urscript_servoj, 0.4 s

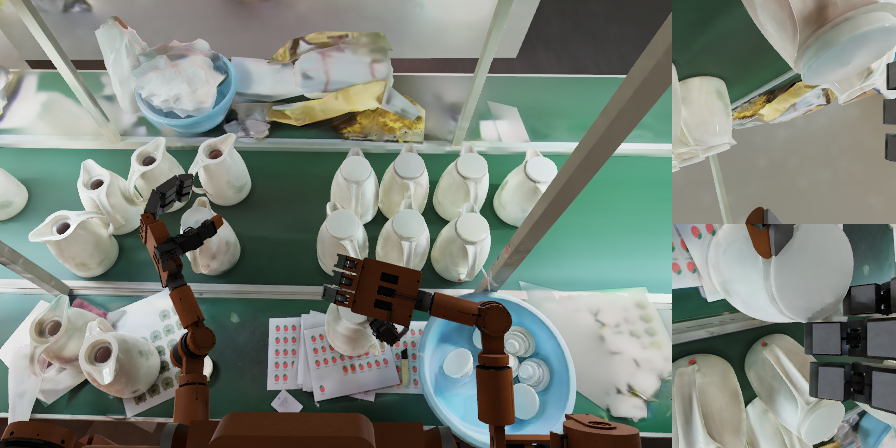R joints 106 -87 -91 -96 87 75 -89, 362 -94 222, 17 -14 -98, -91 -40 -10, 44, tips -129 -49 136, -173 -124 126, -113 -124 127, -91 -150 114. L joints -74 -107 -97 100 -34 27 159, 572 285 285, 42 -88 -22, 66 46 -59, 115, tips -131 43 141, -208 171 112, -182 201 110, -153 225 99. Camera 27 -47 1271, 47 2 -88, 1 -100 -2
servoj([1.8578, -1.5151, -1.5903, -1.6702, 1.5125, 1.3041, -1.5573]) # right
rq_move(156) # right
set_thumb([-0.129, -0.049, 0.136]) # right
set_index([-0.173, -0.124, 0.126]) # right
set_middle([-0.113, -0.124, 0.127]) # right
set_ring([-0.091, -0.150, 0.114]) # right
servoj([-1.2926, -1.8647, -1.6861, 1.7505, -0.5986, 0.4626, 2.7756]) # left
rq_move(13) # left
set_thumb([-0.131, 0.043, 0.141]) # left
set_index([-0.208, 0.171, 0.112]) # left
set_middle([-0.182, 0.201, 0.110]) # left
set_ring([-0.153, 0.225, 0.099]) # left

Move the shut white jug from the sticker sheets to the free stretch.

servoj([1.8587, -1.5191, -1.5957, -1.6689, 1.5032, 1.2984, -1.5603]) # right
rq_move(160) # right
servoj([-1.2933, -1.8653, -1.6863, 1.7512, -0.5955, 0.4722, 2.7768]) # left
rq_move(15) # left
set_index([-0.207, 0.170, 0.112]) # left
